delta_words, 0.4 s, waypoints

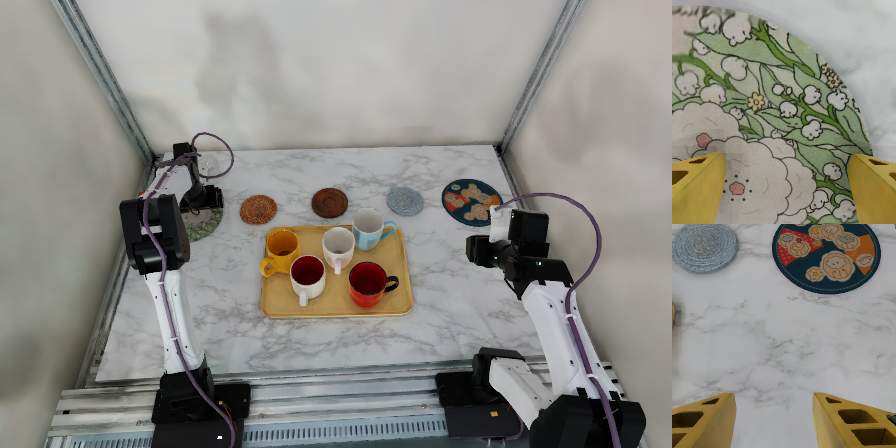R 343 736 460, -2 72 69, 100 0 3, 39. L -374 882 673, -6 95 31, 98 1 18, 61. Camera 897, 1 82 57, 100 -1 0

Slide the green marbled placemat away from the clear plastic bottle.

R right 0 close 1 L right 13 down 18 near 6 tipnear 3 tipright 1 close 1
